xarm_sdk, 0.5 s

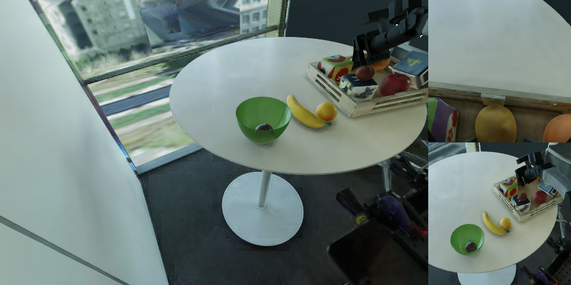R 606 -239 40, 72 -12 -68, -14 -99 2, 59. Camera 146 542 457, 66 -24 -72, -43 -90 -9
arm.set_servo_cartesian([605.8, -239.4, 40.4, 178.1, -47.1, -6.8])
arm.set_gripper_position(675)

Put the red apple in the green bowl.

arm.set_servo_cartesian([609.4, -241.2, 99.1, 175.1, -53.6, -4.6])
arm.set_gripper_position(691)
